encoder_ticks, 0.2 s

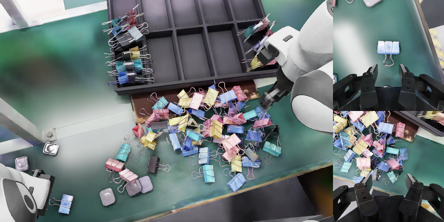R joints 27 -28 -20 -152 -11 125 -50, 380 -261 255, 0 0 -100, 34 -94 0, 60. L joints 16 -5 1 -164 -6 155 90, 326 396 82, -5 -6 -100, -92 40 2, 39. Camera 158 89 936, 36 -10 -93, -27 -96 0
2351,1732,1825,321,1923,3472,1485,60,2227,1986,2055,179,1978,3807,3072,39

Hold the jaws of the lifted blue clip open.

2351,1732,1825,321,1923,3472,1485,60,2216,2001,2093,225,1868,3716,3215,38
